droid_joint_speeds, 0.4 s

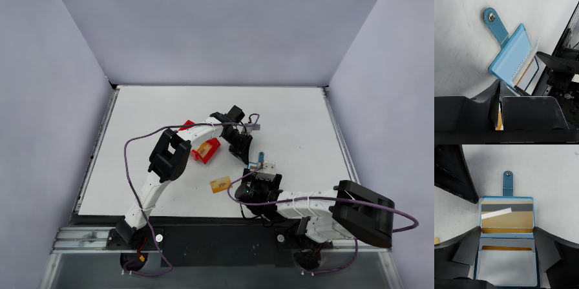R joints 63 80 22 -2 63 55, 226 -162 35, 90 -19 -39, -20 -98 1, 86. L joints -41 142 116 -45 45 -6, 303 -118 32, -28 -68 -67, -56 -45 69, 0. Camera -110 8 857, 51 0 -86, 0 -100 0

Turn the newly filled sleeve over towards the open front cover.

[0.00, 0.00, 0.00, 0.00, 0.00, 0.00, 0.00, -0.02, 0.06, 0.02, 0.06, 0.01, -0.03, 1.00]
